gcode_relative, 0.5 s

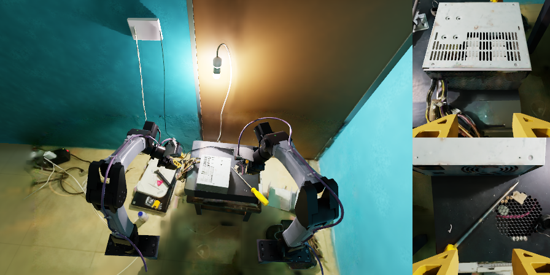R 313 -165 143, 3 34 -94, 100 -10 -1, 34. L 321 132 154, -8 -82 -57, -100 9 1, 34. Camera -112 8 999, 55 1 -83, 3 -100 1

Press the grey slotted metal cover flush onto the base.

M2
